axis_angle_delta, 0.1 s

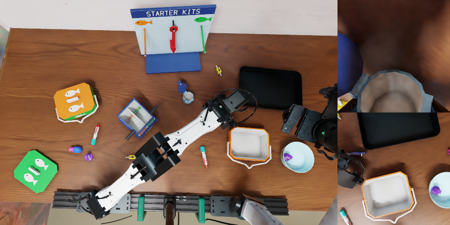R 261 -334 365, 44 -14 -89, -30 -95 0, 97. L 404 -182 28, 47 -11 -88, -49 80 -36, 49. Camera 145 6 874, 25 1 -97, 3 -100 0

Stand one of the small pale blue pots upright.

right position: 0.0 0.0 0.0; rotation: 0.45 -0.86 -0.26 0.1
left position: -0.1 0.0 0.3; rotation: -0.78 -0.63 0.00 0.1; gripper: 0.7
